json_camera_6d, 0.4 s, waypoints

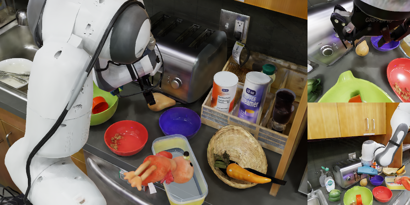R -13 -29 1342, 24 56 80, 22 77 -60, 85. Camera 978, 0 -74 -68
{"arm": {"position": [-0.013, -0.029, 1.342], "rotation": [0.944, -0.324, -0.062, 0.223, 0.766, -0.603], "gripper": 0.085}}

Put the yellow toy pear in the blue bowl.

{"arm": {"position": [-0.009, -0.035, 1.351], "rotation": [0.940, -0.336, -0.063, 0.234, 0.765, -0.600], "gripper": 0.085}}
